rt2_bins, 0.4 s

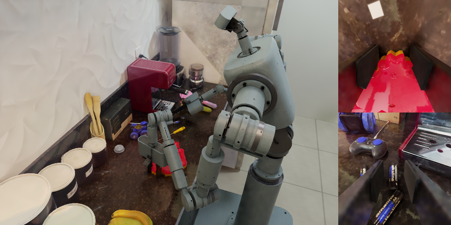R 428 -244 33, 75 40 -53, 47 -88 1, 32. L 360 217 16, 0 0 -100, 96 -29 0, 48. Camera -27 995 948, 31 -77 -56, -93 -37 0

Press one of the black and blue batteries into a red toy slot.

0 128 128 124 128 128 128 165 128 128 128 128 128 128 246
